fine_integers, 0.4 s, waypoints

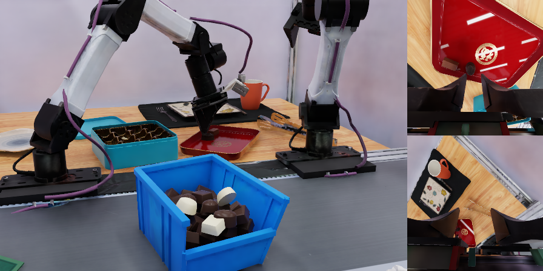R 266 -401 258, 56 -37 -74, -71 -67 -21, 84. L 231 -87 39, -13 -32 -94, -96 27 4, 38. Camera -860 203 354, 93 -24 -29, -25 -97 0
26619,-40066,25777,25673,-12271,10923,8440,23100,-8673,3944,17202,-22463,2571,3844

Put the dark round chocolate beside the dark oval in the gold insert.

26628,-40058,25786,25668,-12261,10950,8440,23436,-9400,4592,17115,-22454,2972,3930
